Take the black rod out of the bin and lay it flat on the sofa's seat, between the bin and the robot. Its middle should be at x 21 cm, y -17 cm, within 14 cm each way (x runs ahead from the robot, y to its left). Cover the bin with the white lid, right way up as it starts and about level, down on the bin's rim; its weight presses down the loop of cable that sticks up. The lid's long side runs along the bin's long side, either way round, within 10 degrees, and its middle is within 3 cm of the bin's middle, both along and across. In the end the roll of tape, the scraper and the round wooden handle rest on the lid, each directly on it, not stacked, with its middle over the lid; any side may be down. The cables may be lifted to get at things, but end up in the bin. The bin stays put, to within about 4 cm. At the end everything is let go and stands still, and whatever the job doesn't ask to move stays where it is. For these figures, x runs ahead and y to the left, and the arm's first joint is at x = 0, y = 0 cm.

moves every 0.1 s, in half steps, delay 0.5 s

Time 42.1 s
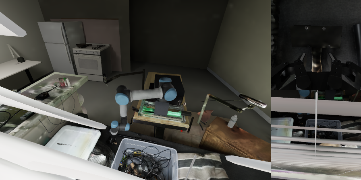C533 R438825482486599502538504593047

hold
hold
R497498498
R497498498
R496498499
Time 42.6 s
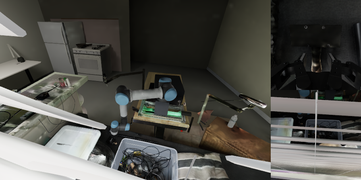C533 R439825482486599502538504593047

R496484499
R496470499
R498436499500496500500
R500404500503494499500
R502366497504476501500
R505336496507462500500
R507310493509446501500
R510292492509434501500
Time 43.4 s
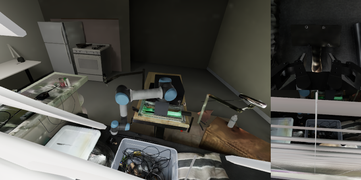C533 R439823482486599502538504593047

R522294478512422500500
R534300467513410502500
R560340439515394503500
R583376414518382502500
